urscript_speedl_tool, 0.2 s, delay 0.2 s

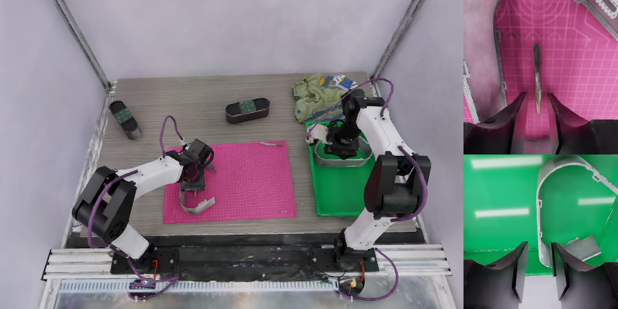R 337 849 486, -13 99 5, 3 -5 100, 30. L -157 943 406, -4 95 32, 100 2 5, 23. Camera 962, -3 87 49, 100 3 0

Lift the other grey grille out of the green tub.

speedl(in_tool([-0.021, -0.006, 0.084, 0.00, -0.28, 0.02]), a=5) # right
rq_move(167) # right
speedl(in_tool([0.039, -0.007, -0.122, 0.01, -0.01, 0.01]), a=5) # left
rq_move(189) # left
